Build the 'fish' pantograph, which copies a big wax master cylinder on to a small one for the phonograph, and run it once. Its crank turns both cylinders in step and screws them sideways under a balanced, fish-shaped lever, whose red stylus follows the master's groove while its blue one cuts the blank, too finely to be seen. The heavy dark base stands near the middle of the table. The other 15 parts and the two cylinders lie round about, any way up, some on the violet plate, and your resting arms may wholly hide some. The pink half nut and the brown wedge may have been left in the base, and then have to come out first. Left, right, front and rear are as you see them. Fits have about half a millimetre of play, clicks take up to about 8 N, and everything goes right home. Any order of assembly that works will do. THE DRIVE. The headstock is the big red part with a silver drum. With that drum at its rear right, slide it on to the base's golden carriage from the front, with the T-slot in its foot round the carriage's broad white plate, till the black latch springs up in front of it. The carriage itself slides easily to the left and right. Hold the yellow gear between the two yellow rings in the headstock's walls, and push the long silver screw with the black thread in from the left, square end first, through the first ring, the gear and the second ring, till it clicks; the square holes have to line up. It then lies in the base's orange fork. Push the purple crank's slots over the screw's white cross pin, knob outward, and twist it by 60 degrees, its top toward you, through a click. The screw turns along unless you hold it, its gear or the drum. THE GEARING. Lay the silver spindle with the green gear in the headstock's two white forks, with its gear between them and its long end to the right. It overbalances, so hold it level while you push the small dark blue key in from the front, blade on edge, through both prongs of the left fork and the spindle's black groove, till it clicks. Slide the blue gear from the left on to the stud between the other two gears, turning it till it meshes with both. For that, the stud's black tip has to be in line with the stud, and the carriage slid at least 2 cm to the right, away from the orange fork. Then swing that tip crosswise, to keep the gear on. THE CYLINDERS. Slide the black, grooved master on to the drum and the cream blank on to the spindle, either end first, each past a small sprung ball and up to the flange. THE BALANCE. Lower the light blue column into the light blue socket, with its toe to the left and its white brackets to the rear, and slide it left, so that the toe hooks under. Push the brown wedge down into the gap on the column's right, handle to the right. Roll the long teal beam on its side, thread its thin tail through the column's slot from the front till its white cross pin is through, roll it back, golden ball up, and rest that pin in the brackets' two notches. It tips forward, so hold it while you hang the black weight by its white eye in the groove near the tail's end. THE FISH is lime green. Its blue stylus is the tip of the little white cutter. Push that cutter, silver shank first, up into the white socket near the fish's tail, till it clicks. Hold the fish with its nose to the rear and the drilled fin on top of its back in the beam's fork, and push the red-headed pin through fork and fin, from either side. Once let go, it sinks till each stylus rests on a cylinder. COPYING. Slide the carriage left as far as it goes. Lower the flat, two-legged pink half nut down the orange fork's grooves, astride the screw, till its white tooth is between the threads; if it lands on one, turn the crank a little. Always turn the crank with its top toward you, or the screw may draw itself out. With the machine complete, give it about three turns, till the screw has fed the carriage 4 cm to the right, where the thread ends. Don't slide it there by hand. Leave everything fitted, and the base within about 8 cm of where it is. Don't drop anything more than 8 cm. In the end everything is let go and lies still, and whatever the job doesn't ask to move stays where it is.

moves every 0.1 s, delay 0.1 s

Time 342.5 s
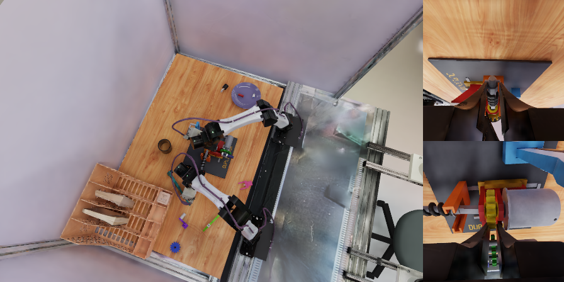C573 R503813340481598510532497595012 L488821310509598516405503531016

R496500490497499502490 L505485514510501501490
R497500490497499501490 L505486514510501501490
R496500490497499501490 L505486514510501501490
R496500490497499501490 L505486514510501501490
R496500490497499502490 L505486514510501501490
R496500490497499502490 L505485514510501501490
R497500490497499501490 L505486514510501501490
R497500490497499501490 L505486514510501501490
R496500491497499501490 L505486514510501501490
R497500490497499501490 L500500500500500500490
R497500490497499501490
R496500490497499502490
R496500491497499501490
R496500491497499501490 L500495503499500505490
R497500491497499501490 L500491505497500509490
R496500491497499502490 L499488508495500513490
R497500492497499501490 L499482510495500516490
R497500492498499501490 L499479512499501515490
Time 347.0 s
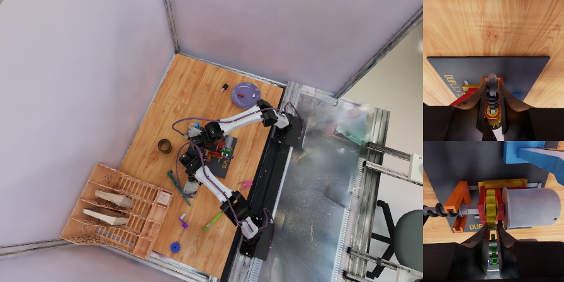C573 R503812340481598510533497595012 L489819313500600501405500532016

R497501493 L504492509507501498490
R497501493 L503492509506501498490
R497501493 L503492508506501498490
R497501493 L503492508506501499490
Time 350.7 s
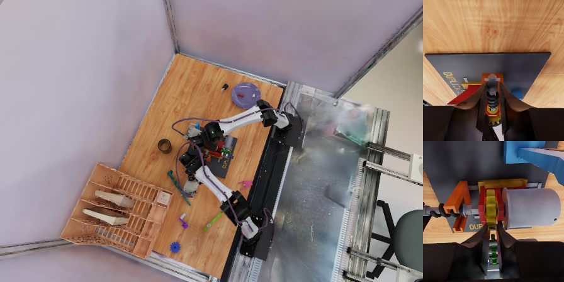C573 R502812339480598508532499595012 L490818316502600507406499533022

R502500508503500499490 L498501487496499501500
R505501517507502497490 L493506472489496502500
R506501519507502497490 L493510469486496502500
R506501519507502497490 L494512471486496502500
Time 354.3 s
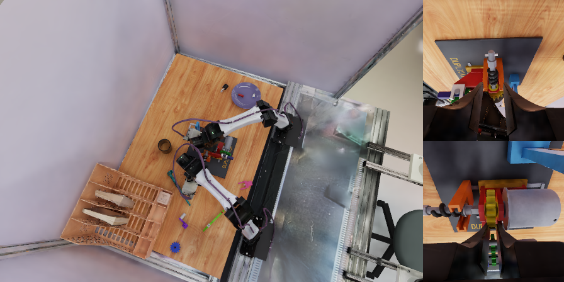C573 R502812339480598509531498595012 L489807312502600509406499533029

hold
hold
hold
hold
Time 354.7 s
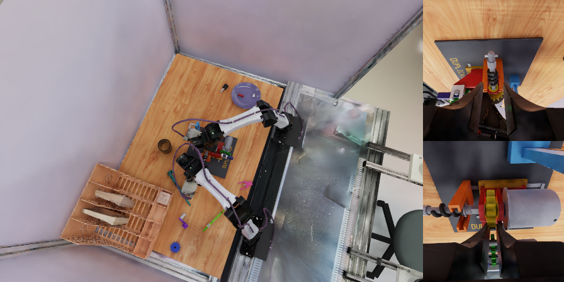C573 R502812339480598509531498595012 L489807312502600508406499534029

hold
hold
L502500498503507499512
L505500497505515498512
L507500495508522497509
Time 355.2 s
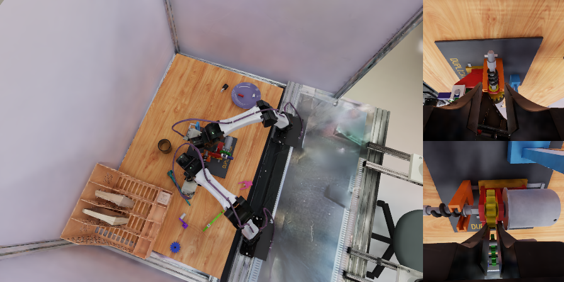C573 R502812339480598509531498595012 L489807312502600509407498536036

L510500494510526496500
L512500494512528496500
L515501495513529496500
L516500495514529497500
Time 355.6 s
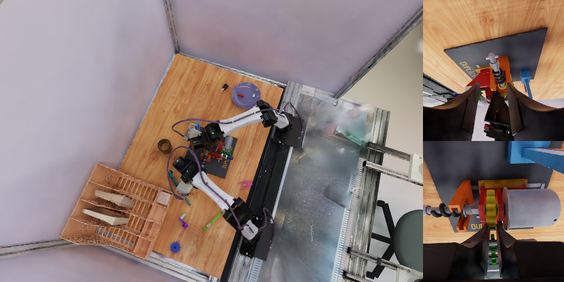C573 R502812339480598509531498595012 L489807310506599514417497555040

L515498495515529498500
L514496494516529500500
L513494494517529501500
L513493494518529502500
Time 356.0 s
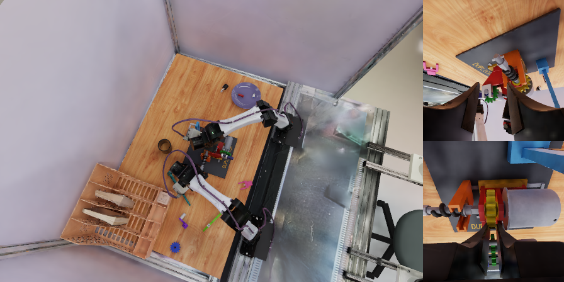C573 R502812339480598509531498595012 L491808308513597521434492574040

L512490494520528503500
L512489494521528504500
L511488494521527505500
L510488494522527507500
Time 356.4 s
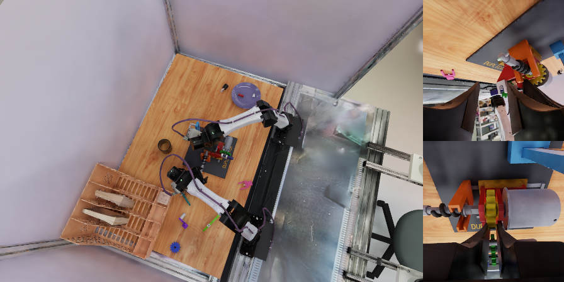C573 R502812339480598509531498595012 L492808305518594530454481587040

L510488495522527508500
L509489494522527509500
L508488495523526509500
L507489495523525510500
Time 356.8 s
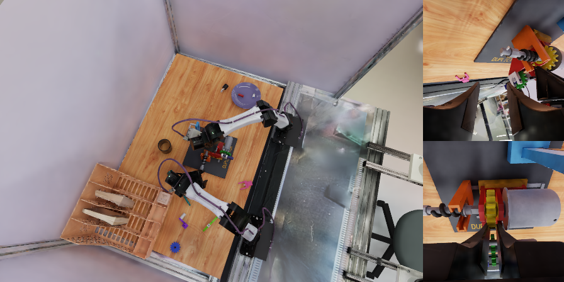C573 R502812339480598509531498595012 L493808302521590539477466591040

L507489495524525510500
L506489496524524512500
L505489497525524513500
L504490498525523515500
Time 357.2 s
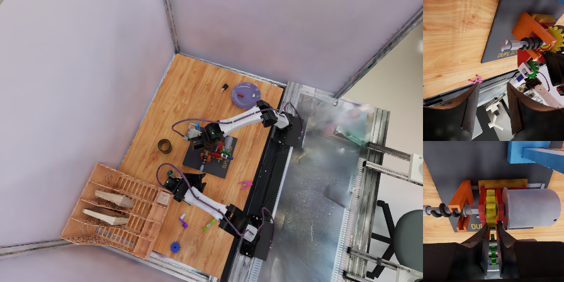C573 R502812339480598509531498595012 L493808299523585548500451587040

L504491499525523515500
L503492501525522516500
L503492503525522516500
L503493505525522517500
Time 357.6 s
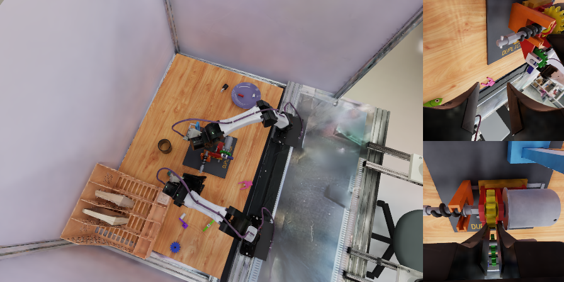C573 R502812339480598509531498595012 L492808297524579556523439576040

L502493506526521517500
L502494507526521517500
L501495508526521518500
L501495510526520519500
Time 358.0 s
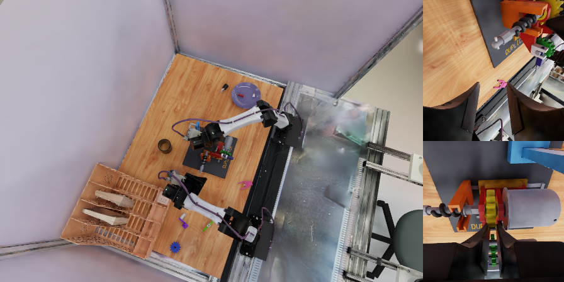C573 R502812339480598509531498595012 L491810297525573564545433559040

L501496511526520519500
L501496511526519519500
L500495511527518520500
L500495511526517520500
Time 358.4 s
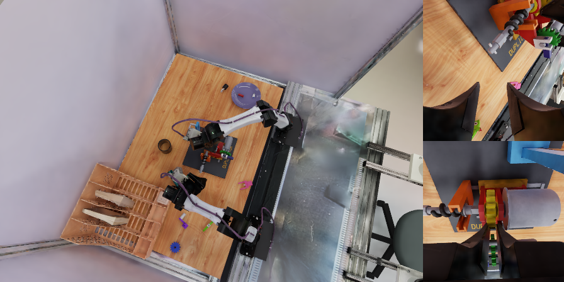C573 R502812339480598509531498595012 L490812298526566571565434538040

L501495511526517520500
L500492512527517521500
L500491512527517521500
L500491511527516521500
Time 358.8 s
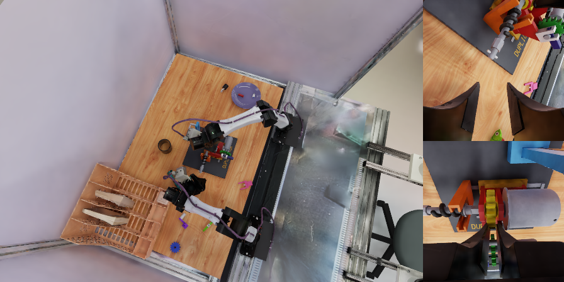C573 R502812339480598509531498595012 L489815299526558577580442516040

L500490512527516522500
L501491511527515522500
L502490511527515522500
L502489511526514522500
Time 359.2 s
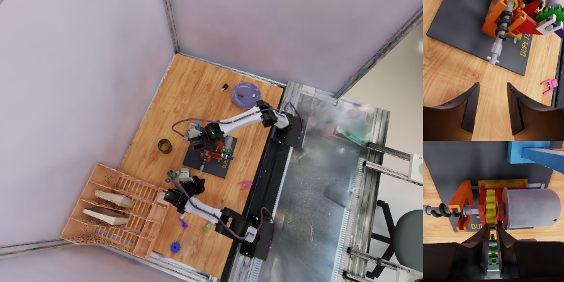C573 R502812339480598509531498595012 L488816301527550582591458496040

L502487511526514522500
L503486510525513521500
L504486509524512519500
L504486508522510516500
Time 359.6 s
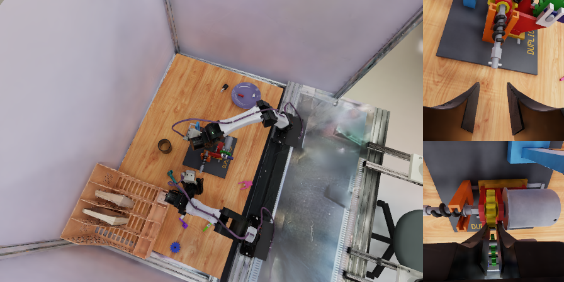C573 R502812339480598509531498595012 L486817303528542586595478480040

L505486507521509514500
L506486506517507509500
L508487505514505505500
L509488504511504501500
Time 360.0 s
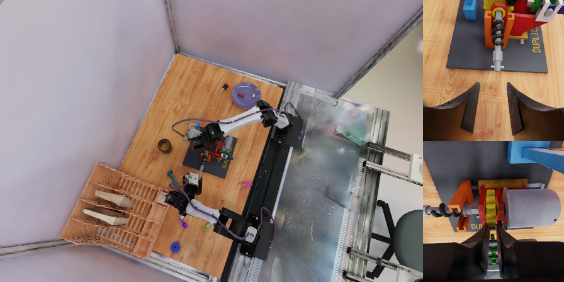C573 R502812339480598509531498595012 L485816304529536589596494471040

L510489503509503499500
L510490502509502498500
L510490502508502498500
L509490502507502498500
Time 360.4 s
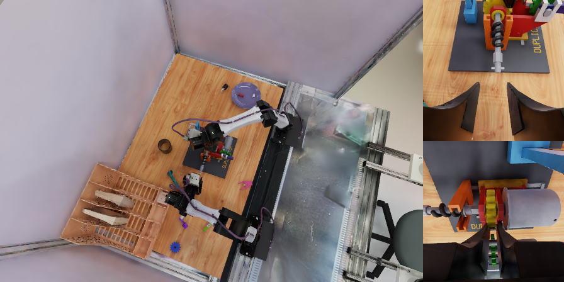C573 R502812339480598509531498595012 L486816304529534589595497470040

L506488502506501499500
L503489502505501500500
L502492501503500500500
L500496500
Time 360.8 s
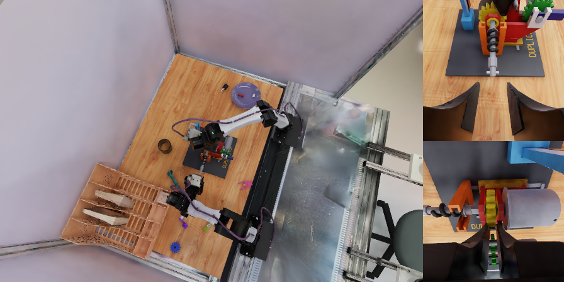C573 R502812339480598509531498595012 L487814305531529591595498469040

hold
L500502499
L500503499
L501503500
L501502500
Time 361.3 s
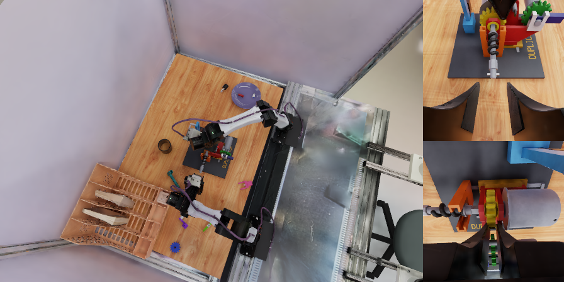C573 R502812339480598509531498595012 L487813305531528591595499468040

L500502500
hold
hold
L501504505
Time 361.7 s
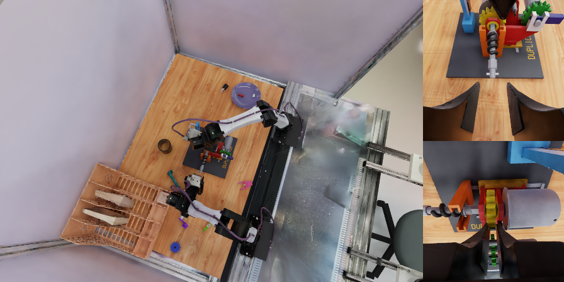C573 R502812339480598509531498595012 L487813305531528591595497469040

L503507509
L503507508
L504507511
L502505512
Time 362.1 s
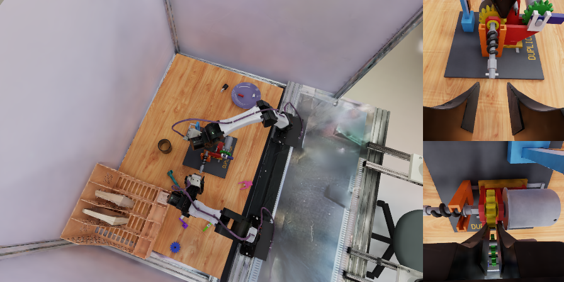C573 R502812339480598509531498595012 L488815306530527591595496470040

L502506512
L500504509
L500505508
L500506508
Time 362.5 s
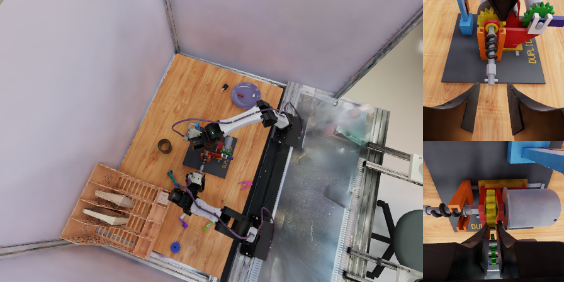C573 R502812339480598509531498595012 L489815308531526591595496469040

L502508509499499502500
L502508509
L499506507
L497503506499499503500
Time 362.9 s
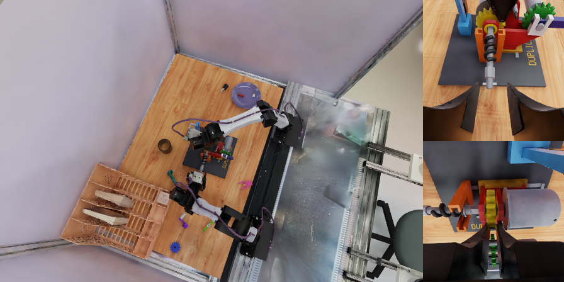C573 R502812339480598509531498595012 L490817310531525592595495469040

L496503504498499503500
L498504503498500503500
L499504503498500502500
L499504503498500502500
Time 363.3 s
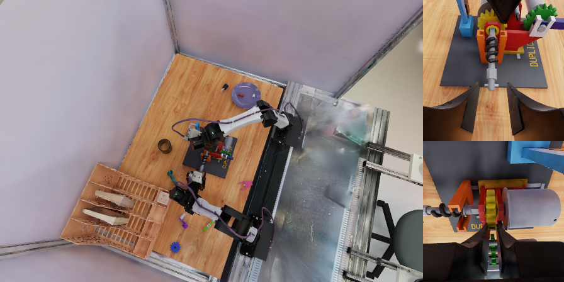C573 R502812339480598509531498595012 L490816310530525592595496470040

L499504503498500502500
L498503502
L497502501
L497501500
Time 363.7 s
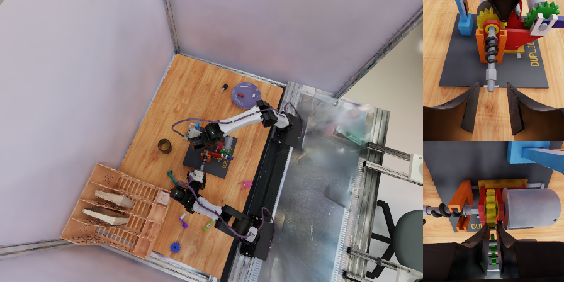C573 R502812339480598509531498595012 L490817311530527591595496470040

L498500500
hold
hold
hold
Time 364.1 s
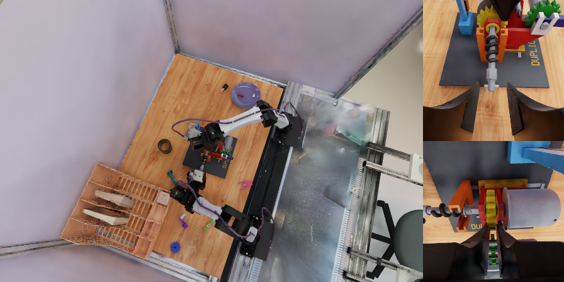C573 R502812339480598509531498595012 L490817311530528591595497470040

hold
hold
L499500500500500500461
L499501500500500499461
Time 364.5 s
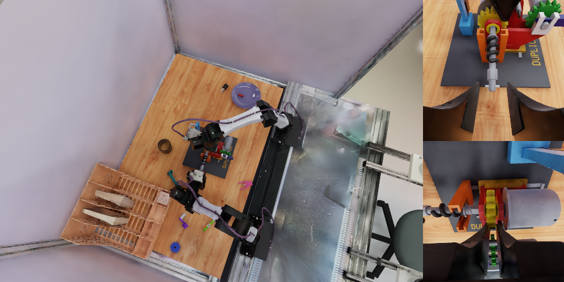C573 R502812339480598509531498595012 L490817311530528591595498470034

L500501500500500499474
L500501500500500499480
L500501500500500499480
L500501500500500499480
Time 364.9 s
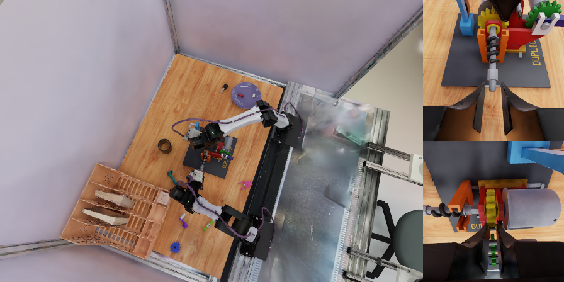C573 R502812339480598509531498595012 L489817311530527591595498469022

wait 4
L500499501498500501490
L501497502497500503490
L501495503496500504490
L501494504495500505490
L501494503495500506490
L501494503496500506490
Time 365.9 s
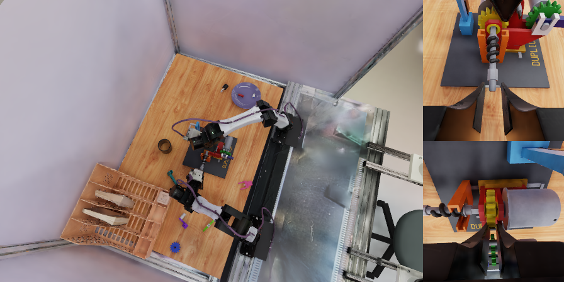C573 R502812339480598509531498595012 L490817311531529591595496469022

L501495502497499506490
L501494502498499505490
L501494502498499505490
L501494501498499505490
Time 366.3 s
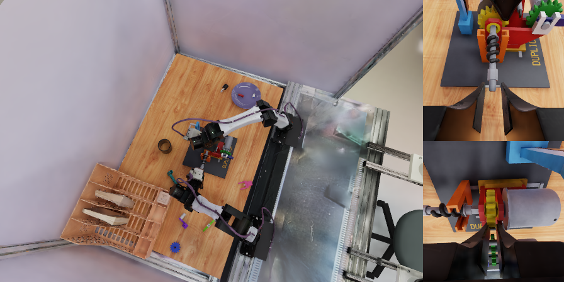C573 R502812339481598509532498595012 L490817312530531590595497469022

L500495501499500505490
L500496501500500503490
L500498500
hold
